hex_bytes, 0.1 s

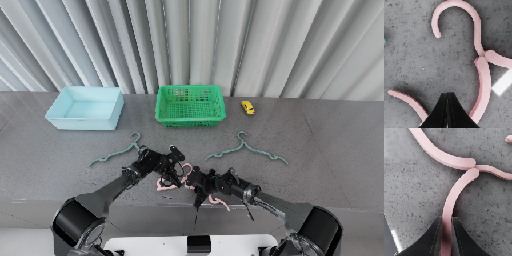R 33 773 291, -40 89 23, 45 -2 89, 9. L -73 751 344, 21 96 19, 69 -1 -73, 0. Camera 788, 1 78 63, 100 -2 0

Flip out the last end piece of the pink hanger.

800800800800800800FFF7E77F784B803806800FFF
